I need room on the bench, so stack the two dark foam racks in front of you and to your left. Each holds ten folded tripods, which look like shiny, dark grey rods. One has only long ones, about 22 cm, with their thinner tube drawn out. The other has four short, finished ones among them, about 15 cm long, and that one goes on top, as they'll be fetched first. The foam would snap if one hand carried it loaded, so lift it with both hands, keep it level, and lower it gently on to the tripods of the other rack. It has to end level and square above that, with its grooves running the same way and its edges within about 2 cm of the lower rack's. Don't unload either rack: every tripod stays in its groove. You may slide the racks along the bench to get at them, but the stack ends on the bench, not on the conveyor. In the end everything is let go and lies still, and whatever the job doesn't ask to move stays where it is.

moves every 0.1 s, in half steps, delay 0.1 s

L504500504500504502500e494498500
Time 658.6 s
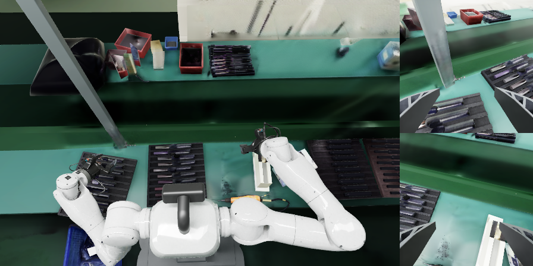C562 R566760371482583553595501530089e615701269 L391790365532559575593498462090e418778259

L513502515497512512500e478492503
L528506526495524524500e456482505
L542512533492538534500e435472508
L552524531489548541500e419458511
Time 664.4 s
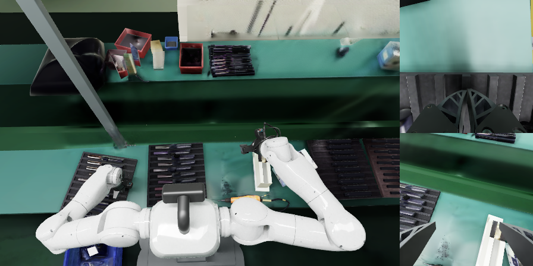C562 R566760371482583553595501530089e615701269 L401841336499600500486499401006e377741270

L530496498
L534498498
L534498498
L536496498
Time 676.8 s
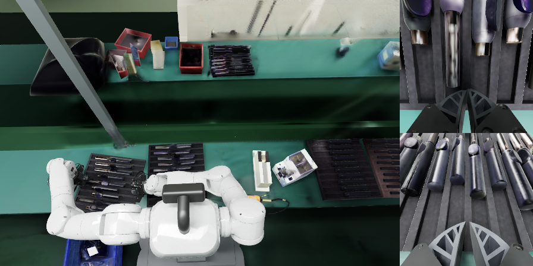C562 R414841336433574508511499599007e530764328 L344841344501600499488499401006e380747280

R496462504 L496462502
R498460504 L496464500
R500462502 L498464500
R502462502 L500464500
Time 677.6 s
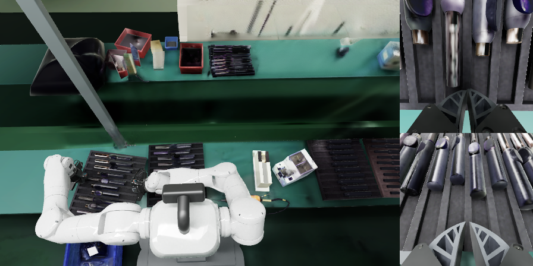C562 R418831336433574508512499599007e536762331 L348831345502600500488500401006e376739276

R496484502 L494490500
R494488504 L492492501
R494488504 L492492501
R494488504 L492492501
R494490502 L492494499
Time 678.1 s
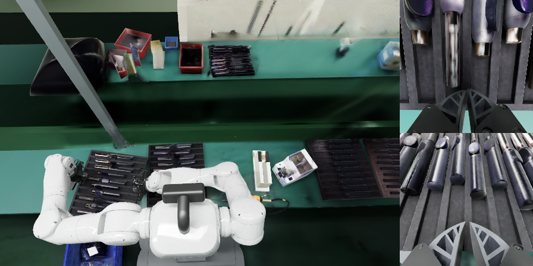C562 R418830336433574508512499599007e537762332 L348829345501600500488500401006e375737275

R494492502 L494496500
R498496502
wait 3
R510498501 L510498501
R522496501 L522496501
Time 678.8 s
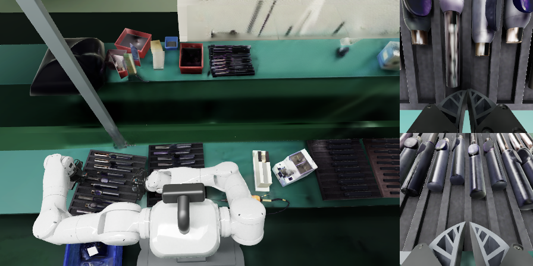C562 R418828336432573508512500599007e538761332 L348829345501600500488500401006e375737275

R530498502 L530498500
R532500500 L532500498
R532502500 L532502498
R532502500 L532502500e494480496
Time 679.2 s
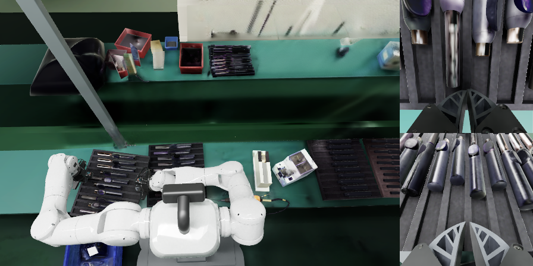C562 R423827336432573508512500599007e543761333 L353828345500600500488500401006e374735274

R534504500 L534502500e494480498
R534504500 L532502498
R534506498 L534504498
R532506500 L532502498
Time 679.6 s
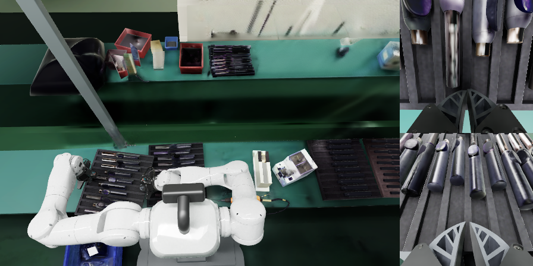C562 R429827337432573508512500599007e549761333 L359828345500600500488500401006e374732273

R532504500 L532502500
R534504500 L534502500
R534506500 L534502498
R532506498 L534502498
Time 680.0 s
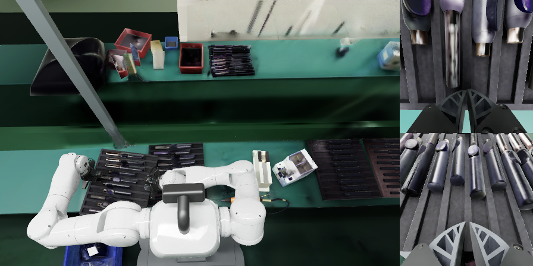C562 R435827337432573508512500599007e555760333 L365828346500600500488500401006e373732273

R534506498 L534502498
R534506500 L534504500e498492502
R534506498 L536504498e498492502
R534504500 L534500500
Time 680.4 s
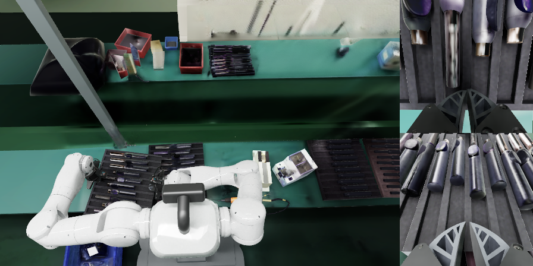C562 R441827337432573508512500599007e560759333 L371828346500600500488500401006e373731273

R534504500 L534500500
R534506498 L534504498
R534508498 L536506498
R534506498 L536504498
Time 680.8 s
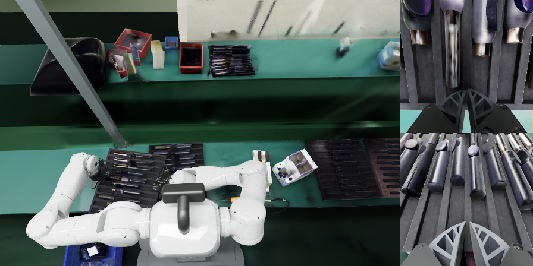C562 R446827338432572508512500599007e566757332 L376828346500600500488500401006e373731273

R534506500 L536502500
R534506500 L536502500
R536506500 L536504500
R536506498 L536504500e500500504
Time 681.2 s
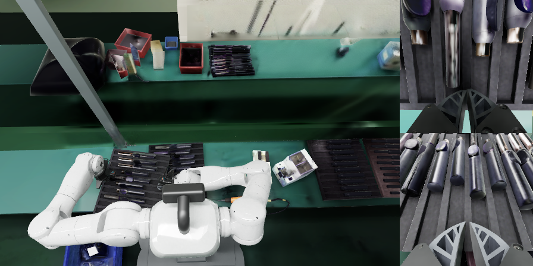C562 R452827338432572508512500599007e571755331 L382828346500600500488500401006e374733273

R534506498 L536504500e500498506
R534506500 L534500500
R534504500 L534500502
R534506500 L536502500
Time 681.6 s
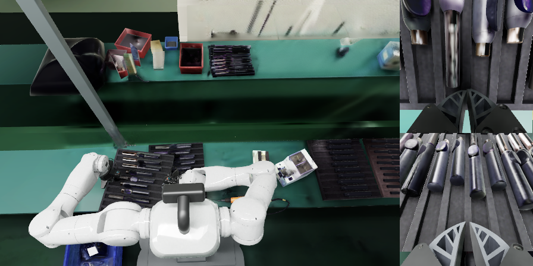C562 R458827338431572508512500599007e576753330 L388828346500600500488500401006e374733274

R534506500 L536502500
R536506500 L536502500
R536506498 L538502500
R536506498 L538502500
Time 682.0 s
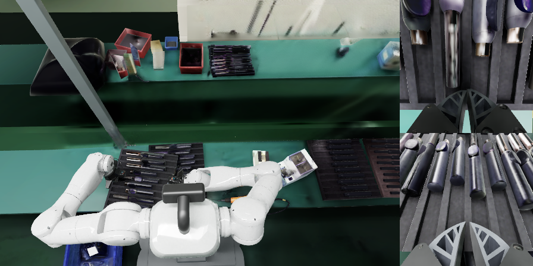C562 R464827338431572508512500599007e581751329 L394828346500600500488500401006e375736274

R536506500 L536502502e501502510
R536506500 L536502502e499500512
R534506500 L536500502
R534506500 L536500502
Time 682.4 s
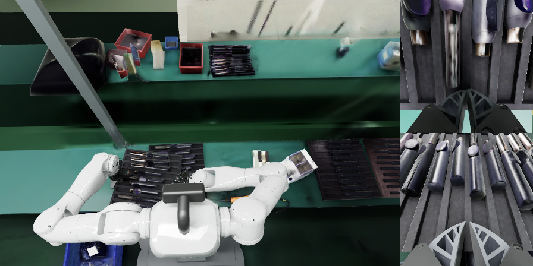C562 R470827338431572508512500599007e586748327 L400828346500600499488499401006e375737276

R536506500 L536502500
R536506502 L538502502
R536506502 L538502502
R536508502 L538500502500500498494e501502516
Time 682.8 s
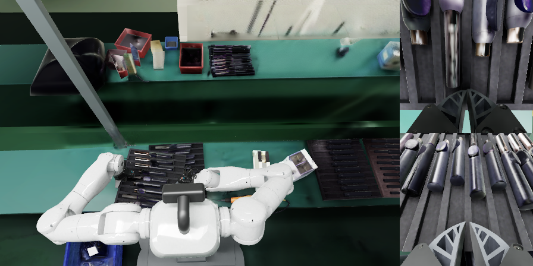C562 R476827339431572508511500599007e590746325 L406828347500600500488499401006e376740277

R534506508 L534500504500498498494e501500518
R531506514498498498494 L529498510
R531506518 L531500512502498498494
R533508518500498498494 L533502510502496498494
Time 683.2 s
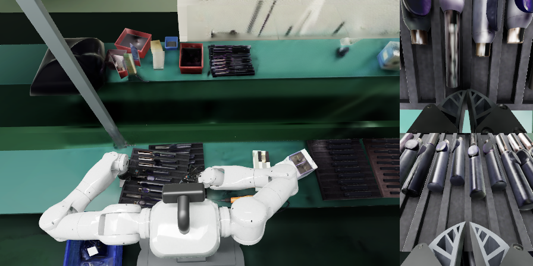C562 R481827341431572507510500599007e594743323 L411828348500600500490500400006e377741280

R531508518500496498494 L531500510
R529508520 L529500512500498498494e504502524
R527508522500496496494 L527500512500496498494e502498526
R525506522 L525498512
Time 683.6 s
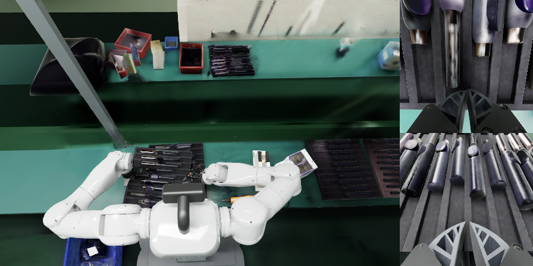C562 R486827345431573505507500600007e596740323 L416828350499600500494500400006e378743283

R525506524500496498494 L525498514500498498494
R527508522 L527500512500496498494
R529506524500496498494 L529502512
R527506522 L527502512500496498494e504498524
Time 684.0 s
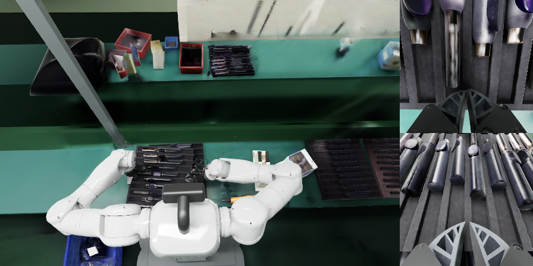C562 R489827349431573503504500600007e596738323 L419828352499600500496500400006e379745286

R525508524500496498494 L525500512e502494526
R523506523 L523496513500498498494
R521506521500498498494 L523498513500496498494
R521506517498498498494 L521502509
